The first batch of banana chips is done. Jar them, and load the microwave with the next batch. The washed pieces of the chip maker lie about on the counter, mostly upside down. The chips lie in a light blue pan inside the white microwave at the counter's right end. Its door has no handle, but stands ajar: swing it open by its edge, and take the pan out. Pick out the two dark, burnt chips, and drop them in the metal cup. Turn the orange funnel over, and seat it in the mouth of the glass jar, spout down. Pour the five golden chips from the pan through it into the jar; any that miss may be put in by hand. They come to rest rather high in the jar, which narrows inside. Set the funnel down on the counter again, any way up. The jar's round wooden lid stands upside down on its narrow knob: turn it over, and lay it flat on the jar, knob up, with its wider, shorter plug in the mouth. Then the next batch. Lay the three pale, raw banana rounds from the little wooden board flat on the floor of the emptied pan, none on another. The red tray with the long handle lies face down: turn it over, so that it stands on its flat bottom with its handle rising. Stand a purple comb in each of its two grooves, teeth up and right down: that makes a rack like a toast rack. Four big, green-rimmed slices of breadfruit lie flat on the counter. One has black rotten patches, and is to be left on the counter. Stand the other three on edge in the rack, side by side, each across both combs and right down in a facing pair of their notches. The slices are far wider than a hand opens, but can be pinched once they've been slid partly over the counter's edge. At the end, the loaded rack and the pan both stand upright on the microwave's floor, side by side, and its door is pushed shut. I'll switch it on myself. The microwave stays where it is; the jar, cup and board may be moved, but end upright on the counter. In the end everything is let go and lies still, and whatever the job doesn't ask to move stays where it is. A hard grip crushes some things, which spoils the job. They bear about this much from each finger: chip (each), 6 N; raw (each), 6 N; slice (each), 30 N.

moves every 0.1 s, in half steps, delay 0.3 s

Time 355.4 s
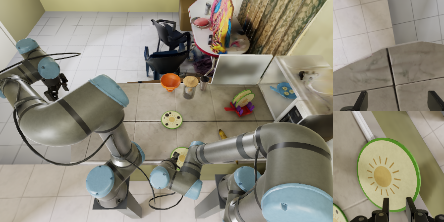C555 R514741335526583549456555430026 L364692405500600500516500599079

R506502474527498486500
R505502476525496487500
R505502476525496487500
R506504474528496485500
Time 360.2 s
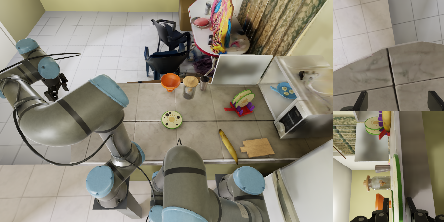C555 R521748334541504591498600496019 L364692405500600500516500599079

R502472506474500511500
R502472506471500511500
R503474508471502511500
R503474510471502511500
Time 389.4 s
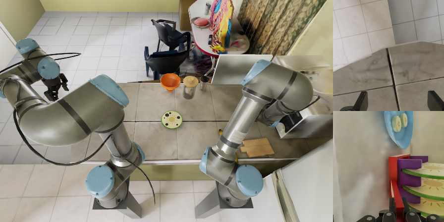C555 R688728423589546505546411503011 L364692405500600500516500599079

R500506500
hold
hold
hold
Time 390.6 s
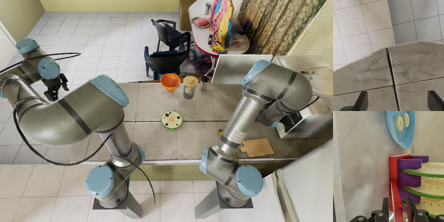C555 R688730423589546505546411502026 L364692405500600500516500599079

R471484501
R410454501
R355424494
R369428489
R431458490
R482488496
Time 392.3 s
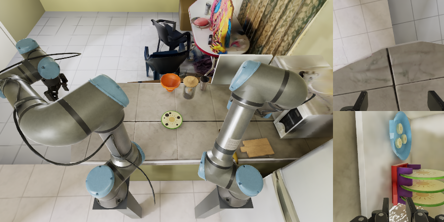C555 R666717431585552510552415502026 L364692405500600500516500599079

R471436600510488535500
R462426591511490536500
R455416582511492536500
R450410568511494536500
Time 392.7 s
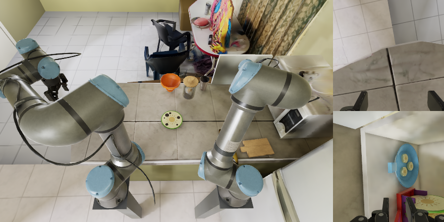C555 R663710450573566519567426502026 L364692405500600500516500599079

R445408554510494535500
R445410540509496533500
R447416529505496528500
R454428518505498524500
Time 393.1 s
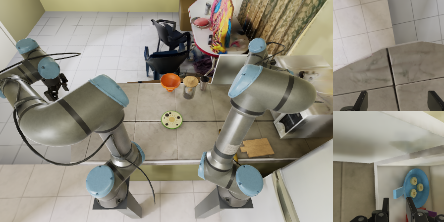C555 R655695464554579527582443501026 L364692405500600500516500599079

R464442511503498518500
R477464506503500510500
R491482501
R497494500
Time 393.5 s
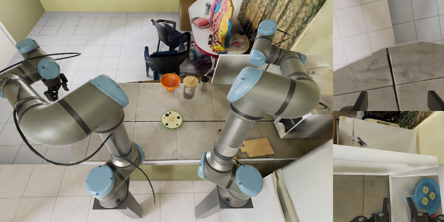C555 R645681469539586532591458501026 L364692405500600500516500599079

R499496498
hold
hold
hold
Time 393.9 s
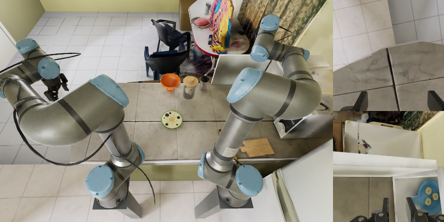C555 R643678470537587532592461501026 L364692405500600500516500599079

R494502516502498506500
R477506554505498524500
R460506598507498544500
R447506617506500557500
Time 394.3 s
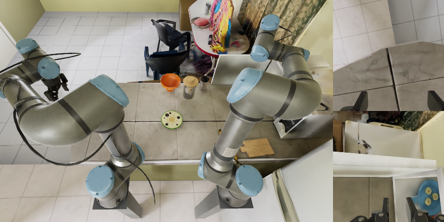C555 R643677470536587532592462501026 L364692405500600500516500599079

R448500609505500555500
R461500575504502539500
R483500534501502519500
R496504508
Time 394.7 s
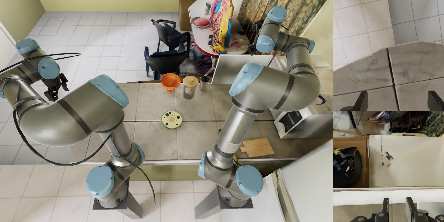C555 R635677486511592536599487501026 L364692405500600500516500599079

hold
hold
hold
hold
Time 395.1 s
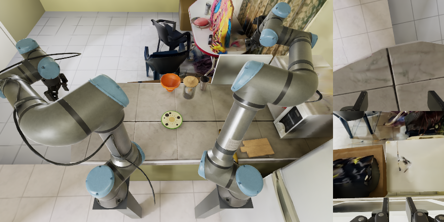C555 R631677493500593537600500500026 L364692405500600500516500599079

R502514499500498500500
R502524496
R500534493500496500500
R500532493
R497530492500496500500
R498520494
R497508485497488500500
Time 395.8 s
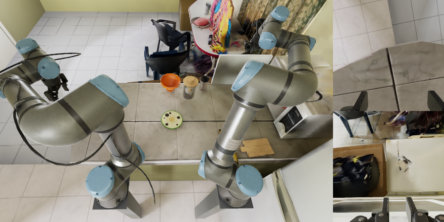C555 R631682492499593537600500501026 L364692405500600500516500599079

R494500475496482498500
R491498467494476499500
R491498470496480501500
R493498470496480501500
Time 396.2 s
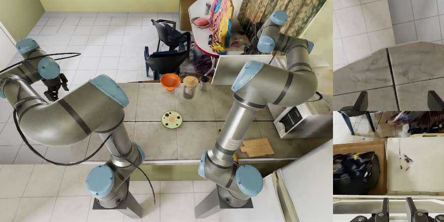C555 R631686491498593536600500506026 L364692405500600500516500599079

R494498467496480498500
R495498466496478498500
R495498469494480499500
R497498468494480499500
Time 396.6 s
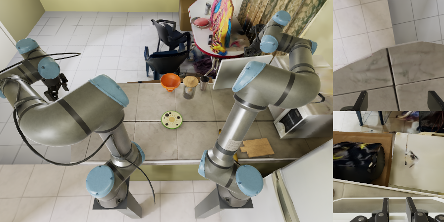C555 R630686486494594533598500518026 L364692405500600500516500599079

R498498467496480498500
R500498466496480498500
R499500468496480498500
R501498467496480498500
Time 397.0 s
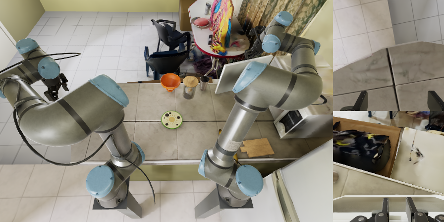C555 R629686479490595528595500532026 L364692405500600500516500599079

R504498465496480498500
R504498465496480498500
R504498465496480498500
R505498466496480498500
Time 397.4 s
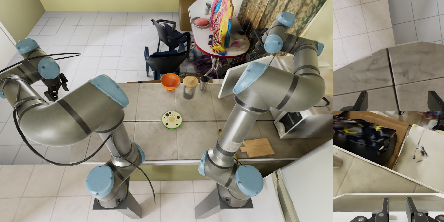C555 R629686474488596525590500544026 L364692405500600500516500599079

R510498466496480498500
R510500466495480496500
R510500466495480496500
R505500476498486497500
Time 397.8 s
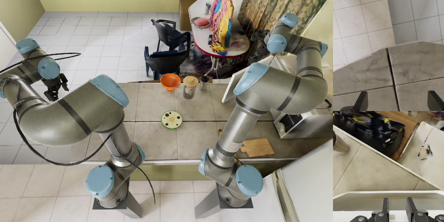C555 R630686468486597520584500555026 L364692405500600500516500599079

R508498477499486498500
R511498475499484498500
R514498468496480498500
R514498468496480495500
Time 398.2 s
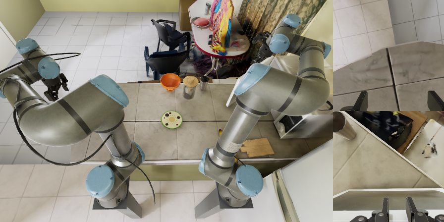C555 R631686463486598517577500564026 L364692405500600500516500599079

R510498476498486497500
R511498477498486497500
R512500476498486497500
R518500470498482497500
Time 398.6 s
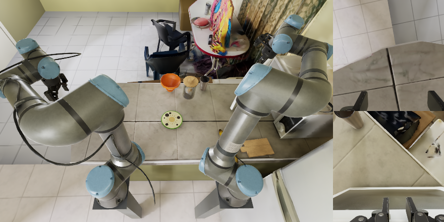C555 R633686458486598513569500572026 L364692405500600500516500599079

R519500469498480497500
R515498477499484498500
R514498478498486497500
R516498478498486497500
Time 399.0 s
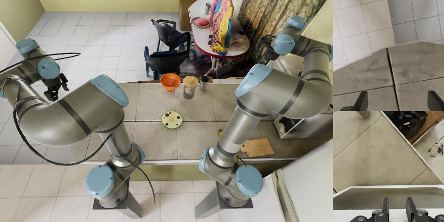C555 R636686453487599510562500579026 L364692405500600500516500599079

R522498472496482495500
R522498472498480497500
R516498478498484497500
R518500480498486497500
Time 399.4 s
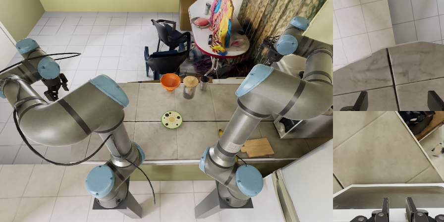C555 R639686449488599508553500585026 L364692405500600500516500599079

R522500479498486497500
R526500474499482496500
R524498475499482496500
R520498480499484496500
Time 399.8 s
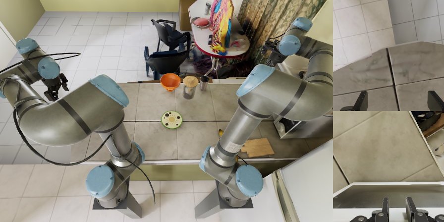C555 R642686446489599505545500590026 L364692405500600500516500599079

R523498484498484497500
R524500482498484497500
R528498480499482496500
R528500480499482496500
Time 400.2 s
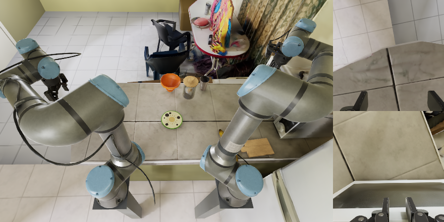C555 R647686442491600503535500594026 L364692405500600500516500599079

R524498482500484497500
R526498484500486497500
R527498486500486497500
R527500486499486496500
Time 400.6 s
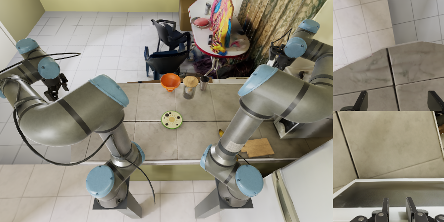C555 R651686439493600501524500597026 L364692405500600500516500599079

R523500488499486496500
R522500489499488496500
R519498492500488497500
R514498492499492498500
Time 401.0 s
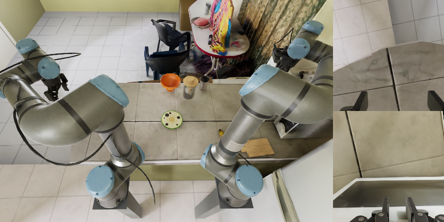C555 R656686436495600501515500599026 L364692405500600500516500599079

R513498493499492498500
R513498493499494498500
R515500494502492499500
R514500495502494499500
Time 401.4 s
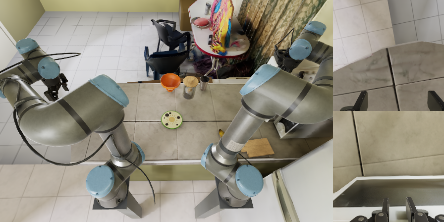C555 R659686435497600500509500600026 L364692405500600500516500599079

R512502496500494497500
R509500496499494498500
R509500496499494498500
R509500496
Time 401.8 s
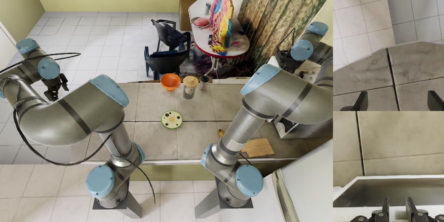C555 R661686434498600500505500600026 L364692405500600500516500599079

R508500497500496500500
R509500499
R506500498502496499500
R506500498
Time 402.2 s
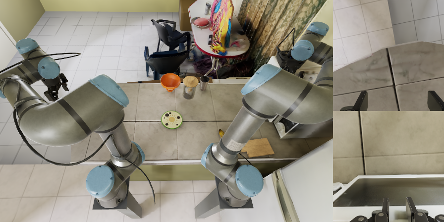C555 R663686433498600500502500600026 L364692405500600500516500599079

R506500498499496498500
R506498498
R506498498500496500500
R503500498
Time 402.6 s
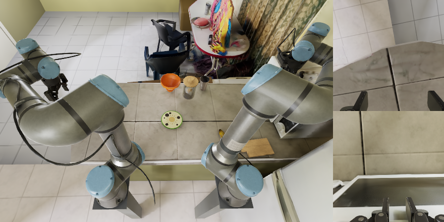C555 R664687433499600500500500600026 L364692405500600500516500599079

R506500498502496499500
R505498496
R506498495
R505498496500496500500
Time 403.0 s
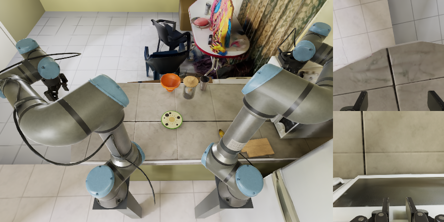C555 R665687433499600500498500600026 L364692405500600500516500599079

R503498498
R502498499
hold
hold
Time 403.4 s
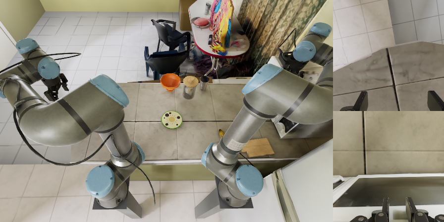C555 R666686432500600500496500600026 L364692405500600500516500599079

hold
R494490499
R487480499
R483470500
R481468501
R483470500
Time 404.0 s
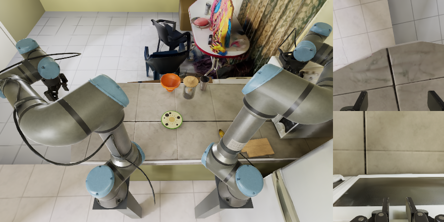C555 R666686432499600500495500600026 L364692405500600500516500599079

R484474499
R486474501
R487470502
R487468502
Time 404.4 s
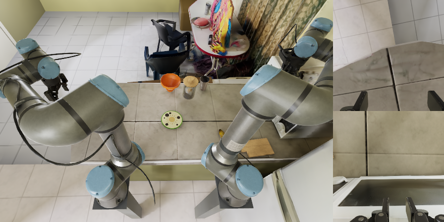C555 R663681432499600500495500600026 L364692405500600500516500599079

R487466499
R486468501
R486468501
R491482501
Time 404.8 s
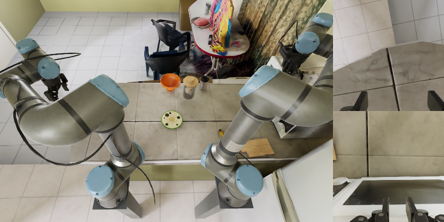C555 R661675432499600500495500600026 L364692405500600500516500599079

R496490501
hold
hold
hold
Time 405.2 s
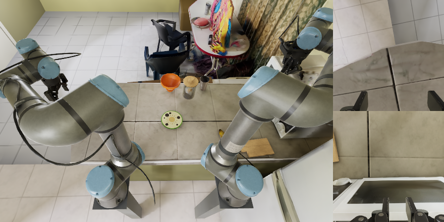C555 R659671432499600500495500600026 L364692405500600500516500599079

hold
hold
hold
hold
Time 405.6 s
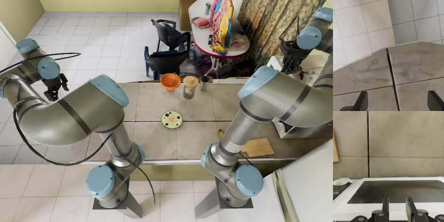C555 R659671432499600500495500600026 L364692405500600500516500599079

hold
hold
hold
hold
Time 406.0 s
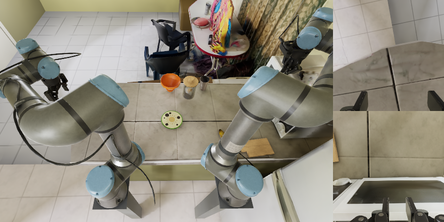C555 R659671432499600500495500600026 L364692405500600500516500599079

hold
hold
hold
hold
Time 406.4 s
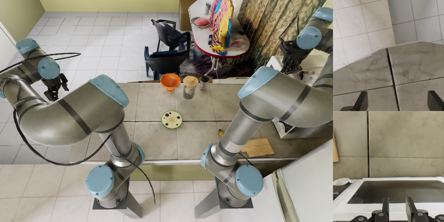C555 R659671432500600500495500600026 L364692405500600500516500599079

done
